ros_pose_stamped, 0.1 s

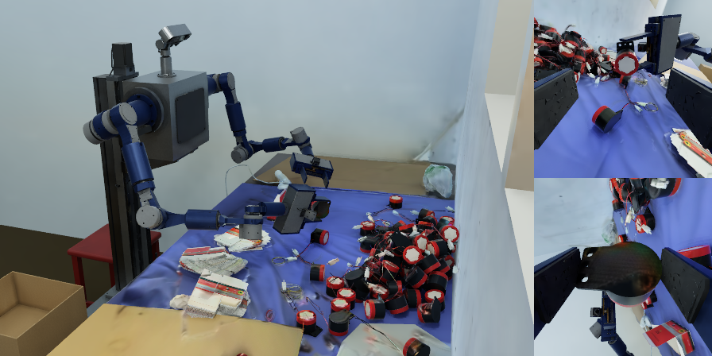R 598 -95 167, 45 85 -28, -30 -15 -94, 66. L 530 96 190, 39 -91 -12, -87 -41 26, 75. Camera 982 -1680 868, -32 88 -34, 94 34 0
right_pose: {position: {x: 0.5975, y: -0.0951, z: 0.1674}, orientation: {x: -0.754, y: 0.266, z: -0.089, w: 0.594}}
right_gripper: {position: 0.0663}
left_pose: {position: {x: 0.5297, y: 0.0959, z: 0.1895}, orientation: {x: 0.673, y: -0.326, z: 0.502, w: 0.435}}
left_gripper: {position: 0.0746}

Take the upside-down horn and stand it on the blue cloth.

right_pose: {position: {x: 0.5875, y: -0.0471, z: 0.1741}, orientation: {x: -0.692, y: 0.341, z: -0.017, w: 0.636}}
right_gripper: {position: 0.0609}
left_pose: {position: {x: 0.5378, y: 0.0775, z: 0.1914}, orientation: {x: 0.665, y: -0.321, z: 0.508, w: 0.443}}
left_gripper: {position: 0.0745}
